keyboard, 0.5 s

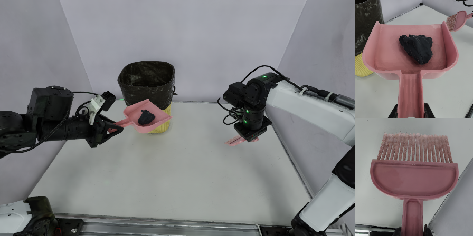R 277 467 424, 28 94 18, 86 -33 40, 21. L -183 380 380, 64 52 57, 67 -1 -74, 25. Camera 682, 1 66 75, 100 -2 0

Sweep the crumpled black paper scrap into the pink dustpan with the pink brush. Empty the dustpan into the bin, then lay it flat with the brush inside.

R> d6 r4 w9 i18 e33 j6 x21 L> a70 r43 w38 q15 x25
